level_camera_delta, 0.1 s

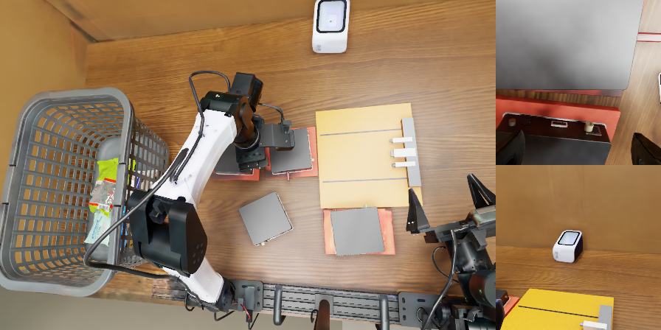R 200 659 88, -22 1 97, 97 7 22, 102. L -165 774 206, 4 100 -8, 11 -8 -99, 67. Camera 858, -24 95 22, 97 24 0

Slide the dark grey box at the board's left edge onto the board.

R500500500 L500518507505504502501
